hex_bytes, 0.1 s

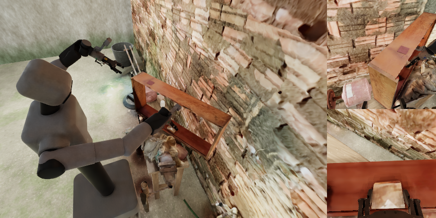R 71 951 739, 28 91 29, 73 0 -68, 63. L -305 608 994, 80 60 -4, -4 -1 -100, 70. Camera 1017, 0 71 70, 100 0 0

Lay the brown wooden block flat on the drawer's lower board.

7FD7F0803800800800000800800800800800800000
